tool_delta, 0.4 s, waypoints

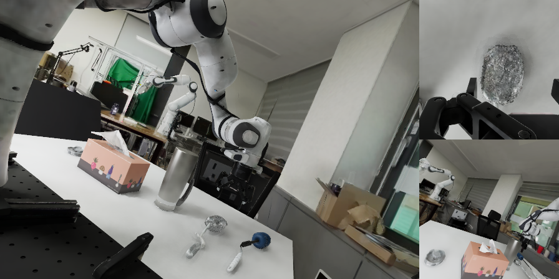R 178 234 849, 1 100 4, 91 0 -41, 84. Camera 341, 2 4 100, 92 -40 0

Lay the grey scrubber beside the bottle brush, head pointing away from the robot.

R485493467500496500499
